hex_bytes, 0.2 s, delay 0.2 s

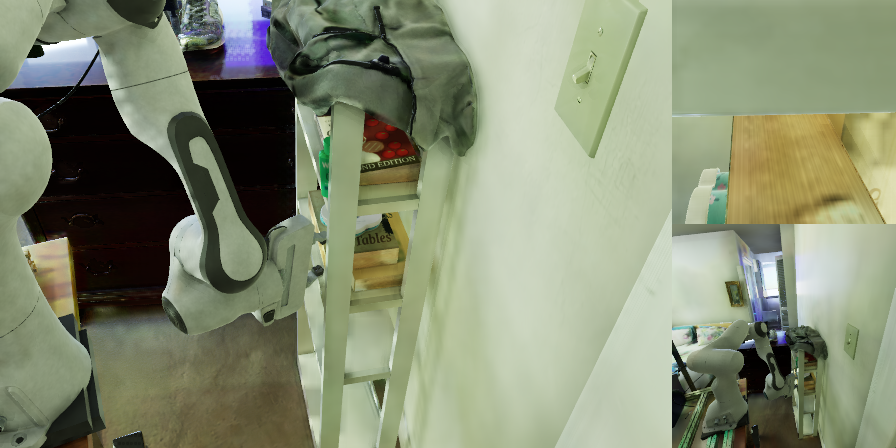R -29 742 756, 77 15 62, -14 99 -6, 67. Camera 622, 0 66 75, 100 0 0

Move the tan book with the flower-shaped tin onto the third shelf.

8067E782480080080020F
